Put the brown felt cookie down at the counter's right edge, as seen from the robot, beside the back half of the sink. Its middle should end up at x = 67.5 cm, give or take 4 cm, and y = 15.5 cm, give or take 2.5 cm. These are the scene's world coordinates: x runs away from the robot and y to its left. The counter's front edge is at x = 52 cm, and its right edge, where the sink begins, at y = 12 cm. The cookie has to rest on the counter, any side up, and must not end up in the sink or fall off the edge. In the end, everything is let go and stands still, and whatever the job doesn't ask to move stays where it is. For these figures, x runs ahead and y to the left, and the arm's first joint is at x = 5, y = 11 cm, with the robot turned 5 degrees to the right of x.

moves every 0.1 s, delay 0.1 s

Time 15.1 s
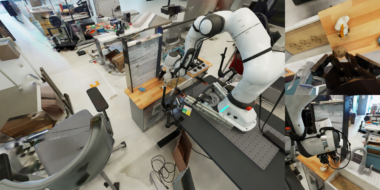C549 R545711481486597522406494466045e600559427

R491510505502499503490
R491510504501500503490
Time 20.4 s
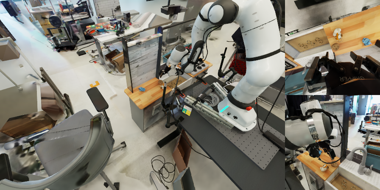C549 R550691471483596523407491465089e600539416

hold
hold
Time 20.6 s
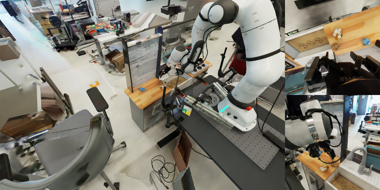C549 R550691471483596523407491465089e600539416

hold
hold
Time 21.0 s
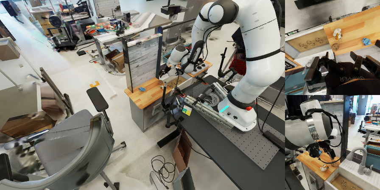C549 R550691471483596523407491465089e600539416

hold
hold
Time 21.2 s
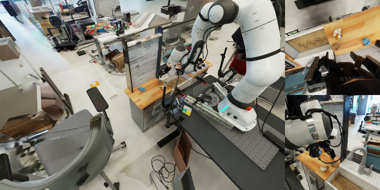C549 R550691471483596523407491465089e600539416

hold
hold
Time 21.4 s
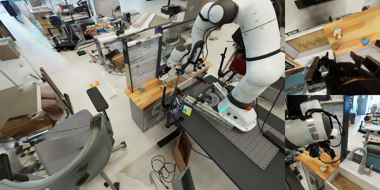C549 R550691471483596523407491465089e600539416

done
